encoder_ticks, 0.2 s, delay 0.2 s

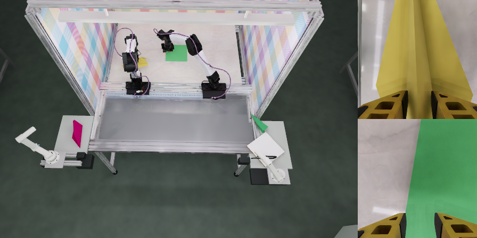R joints 51 138 119 -58 8 38, 347 83 42, 24 8 -97, 20 -98 -3, 29. L joints 6 65 49 -73 -5 -97, 162 338 116, -1 9 -100, 98 21 1, 24. Camera -1155 -36 1700, 45 0 -89, 2 -100 0
2623,3623,3397,1391,2140,2485,29,2111,2787,2607,1212,1986,946,24

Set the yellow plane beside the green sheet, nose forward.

2590,3393,3143,1584,2024,2237,18,1914,2909,2702,1237,1973,908,24
